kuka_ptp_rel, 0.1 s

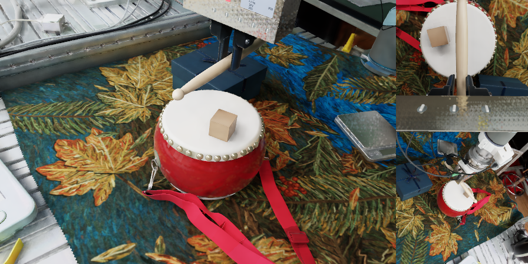R joints -12 -82 84 -92 -90 -28, 557 -4 198, 0 0 -100, 28 -96 0, 15. Camera 850 320 445, -45 -59 -67, -82 56 6

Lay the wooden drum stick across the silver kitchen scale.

GRIP(3.6)
